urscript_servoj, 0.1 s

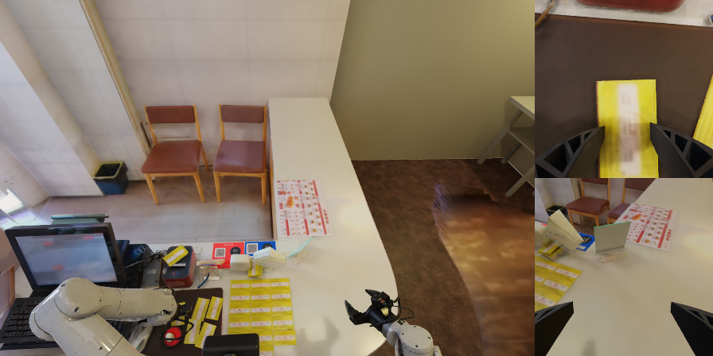R joints 12 56 -6 -128 56 32 48, 264 -418 232, 77 30 -56, 37 -93 2, 89. L joints 132 49 -89 -129 -154 0 26, 300 286 17, 20 3 -98, 15 -99 0, 51. Camera -72 -67 1217, 70 -3 -72, -3 -100 1
servoj([0.2087, 0.9730, -0.1025, -2.2341, 0.9728, 0.5511, 0.8300]) # right
rq_move(2) # right
servoj([2.2998, 0.8470, -1.5501, -2.2577, -2.6873, -0.0060, 0.4544]) # left
rq_move(110) # left

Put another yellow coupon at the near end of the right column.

servoj([2.2099, 0.8665, -1.5714, -2.3108, -2.7571, 0.0221, 0.4946]) # left
rq_move(124) # left
